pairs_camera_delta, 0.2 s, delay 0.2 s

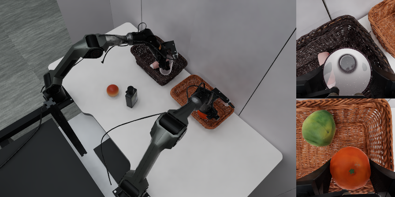R 280 61 1189, 25 34 91, 63 66 -42, 67. L 97 -189 1303, 43 42 80, 17 84 -52, 67. Camera 1119, 0 -53 -85

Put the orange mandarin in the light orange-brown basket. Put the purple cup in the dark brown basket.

R: position x=+2 y=+12 z=+15 rotation rx=-0.3 ry=+0.2 rz=-0.1 grip=-41 | L: position x=+0 y=+7 z=+19 rotation rx=-0.2 ry=-0.4 rz=-0.6 grip=-41
